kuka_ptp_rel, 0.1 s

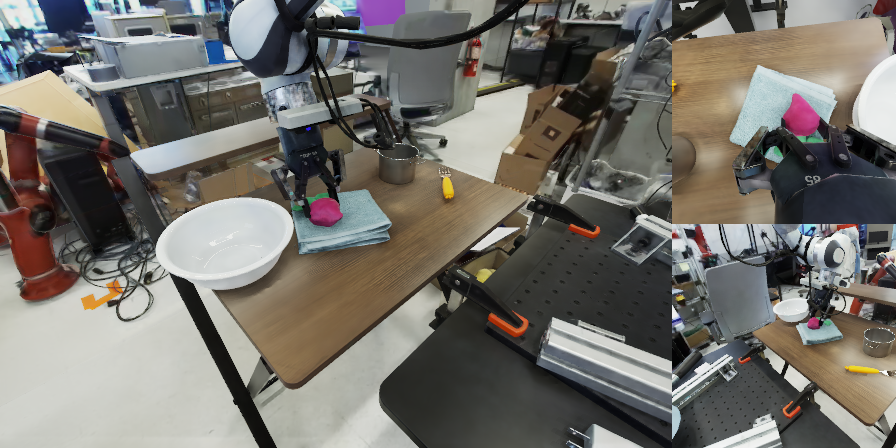R joints 6 64 8 -64 -1 105 16, 628 147 41, -42 4 -91, 10 100 0, 57. Camera 204 454 379, 63 -51 -58, -64 -77 -3

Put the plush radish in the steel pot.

GRIP(16.8)
